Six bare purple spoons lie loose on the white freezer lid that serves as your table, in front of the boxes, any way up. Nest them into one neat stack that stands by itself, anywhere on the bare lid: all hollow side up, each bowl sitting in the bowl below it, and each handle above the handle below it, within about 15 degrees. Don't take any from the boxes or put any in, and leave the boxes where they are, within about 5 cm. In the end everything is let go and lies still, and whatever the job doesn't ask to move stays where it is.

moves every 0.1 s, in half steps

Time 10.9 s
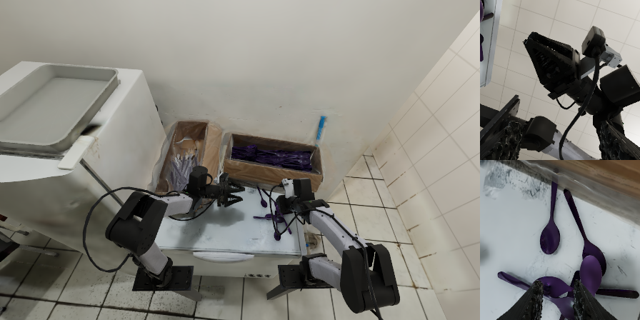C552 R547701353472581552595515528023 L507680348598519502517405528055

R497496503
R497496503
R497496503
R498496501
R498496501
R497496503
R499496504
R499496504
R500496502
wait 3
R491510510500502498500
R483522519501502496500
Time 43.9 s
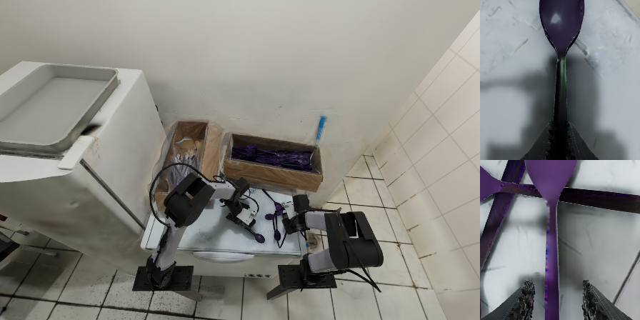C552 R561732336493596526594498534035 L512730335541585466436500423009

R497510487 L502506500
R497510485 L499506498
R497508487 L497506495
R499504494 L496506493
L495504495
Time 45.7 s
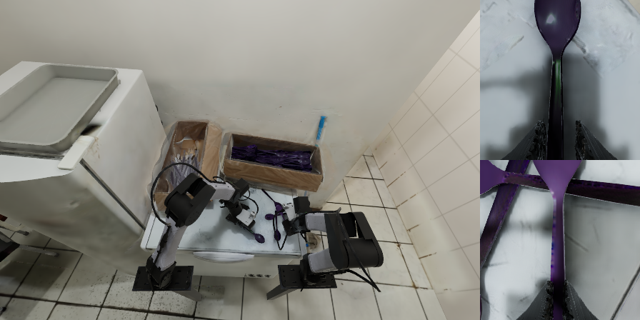C552 R561732334491596526594500534009 L511731334540585466436499423023

R500450498 L503444505
R500454502 L506428510503496497500
R501466506 L508412516505494495500
R497460503 L507410520506476493500
R493442504497502503492 L507414520505462495500
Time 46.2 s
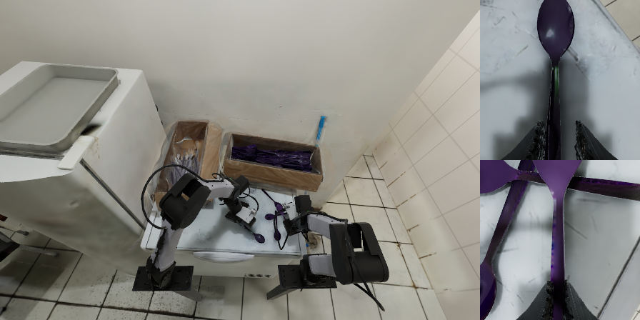C552 R561727333490596525594500534009 L511723334541585467440498420023

R480416516498504518492 L502424517503452495500
R467402517494508532492 L498438516499446494500
R470424505490508531492 L501456521501456494500
R460428496485508537492 L506458528502454492532
R451426490481510543492 L507454532505452489532
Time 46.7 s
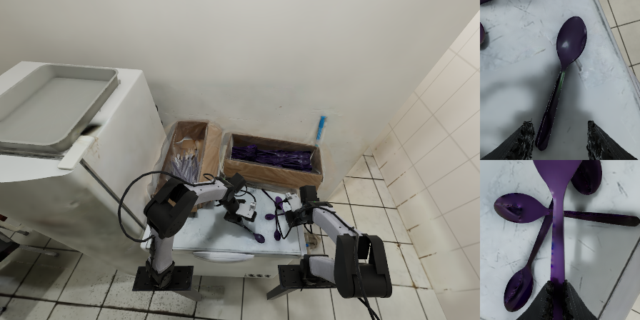C552 R557714337476594524593515532009 L510716334547584475463493407047

R458432496485510536492 L506456528505460489517
R452426503486512540492 L507450532505458487500
R445422499483512545492 L508446537506454485500
R455432499485512537492 L505454532506460485500
R448426504484512541492 L504450534504458483500
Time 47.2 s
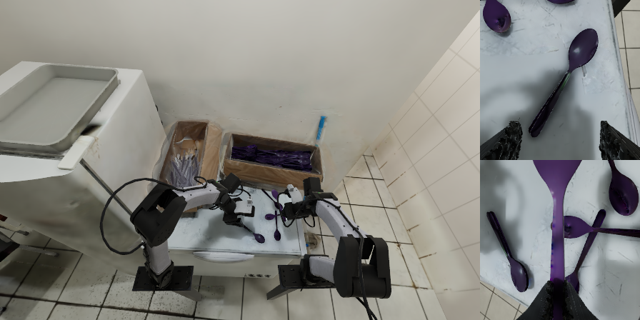C552 R549703339457588522589537528009 L508711334553583484486490401055

R442424500480512547492 L508446537505454481500
R451434500482512539492 L507452532504462483500
R445428505481512543492 L508446535505460481500
R439424504480512547492 L507444539503456478500
R447432506482510539492 L504450534505462481500
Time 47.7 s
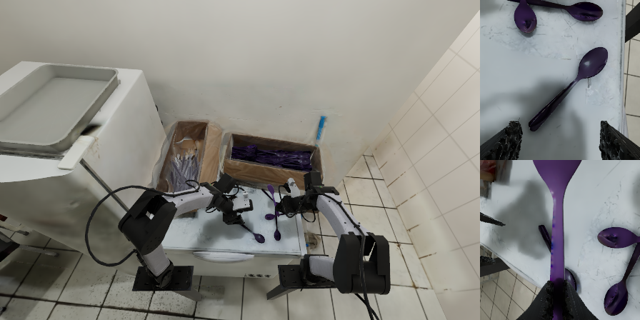C552 R541694341439577519579558520009 L507707336560580493509485402055

R443426507483510543492 L506444536503460478500
R435420507480510547492 L507440539504456474500
R443430505482508539492 L506448534506464477500
R438422510483508543492 L506442536504462474500
R433416514484508548492 L509438541503458472500
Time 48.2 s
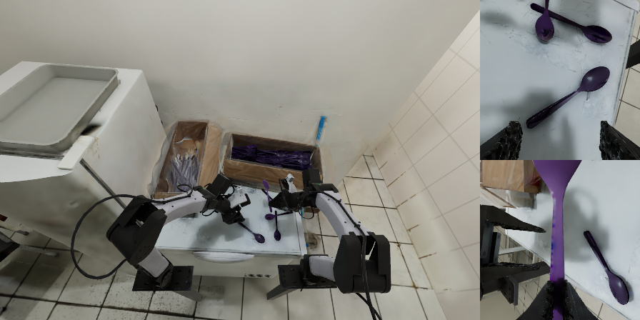C552 R533685342424563517565575509009 L506703337565576502529477407055

R442426517490506541492 L507444539504464474500
R439418522492508543492 L507438539503462472500
R434410525491510547492 L505434540501460469500
R442420519494506540492 L504440536505466472500
R439418514493506544492 L505434538503464470500
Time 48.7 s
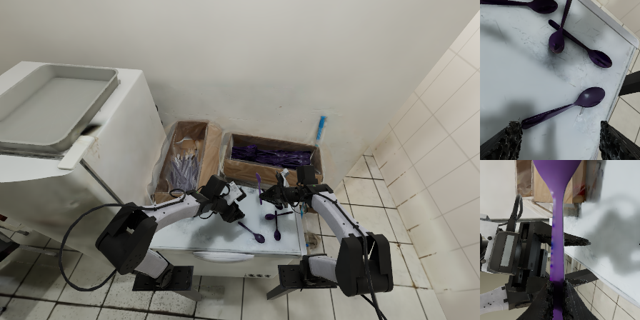C552 R523676346413546518547588500009 L505699339570570511546467418055

R435414515491508547492 L505432540502462466500
R444424509494506542492 L503438538505468470500
R438414516495506544492 L503432538504466466500
R435404521496508549492 L505426540503464464500
R442414517498506541492 L504432536506470468500
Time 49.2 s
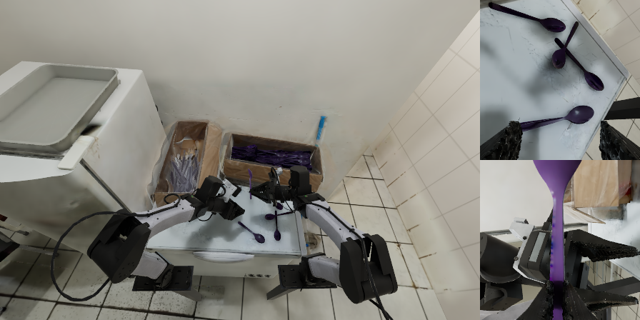C552 R513669347406527519525596490009 L504696340575564519557454432055

R446418518500508541492 L503426538503468464500
R449424525501510539492 L503422540502464459500
R460444521499508529492 L498418541497460454500
R476450521503508521492 L500412541495460452500
R491454518507510514492 L500406543496460448500
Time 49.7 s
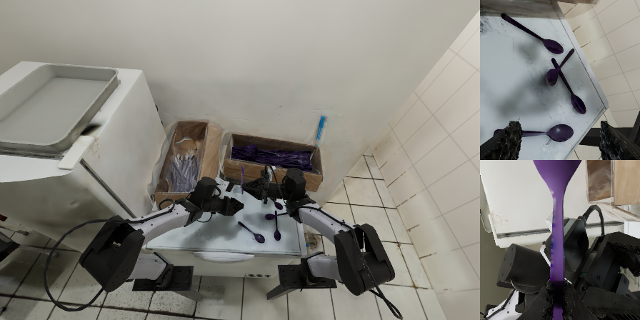C552 R506662349403511520509599487009 L503691343579554528561437452055

R493466513506508510492 L500406541497462446500
R493478511503506505492 L498404541495464445500
R494482509503506505492 L498400541495466443500
R496484507503504503492 L496396540496466441500
R497488505 L495396538496468439500
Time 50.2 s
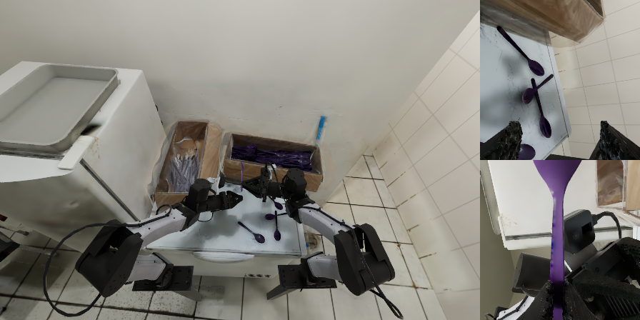C552 R505660350403509522506599488009 L502685346583541538551417477055

R499492504 L495394536496472439500
R498492501 L493392537497472437500
R500494502 L493390535497476437500
R500494502 L492394533495478437500
R500494502 L492398533493480437500
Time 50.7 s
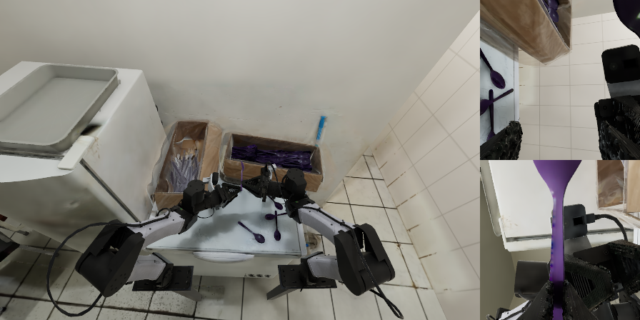C552 R505660350403508523506599488009 L502676350586523546527404497055

R500494502 L492408531492482438500
R500494502 L492420525500486451500
R500494502 L490420522503488455500
R500494500 L491420520506488458500
L491424518506490458500
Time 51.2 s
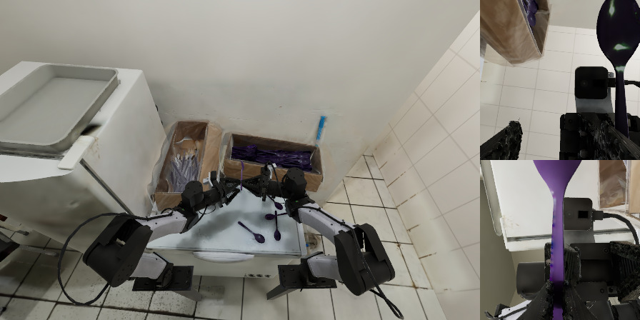C552 R505659350403508523505599489009 L503671353587510549505401511055

L491430518507490463500
L492432517509490463500
L494432517509490463500
L496434516510492465500
L494436509513492472500
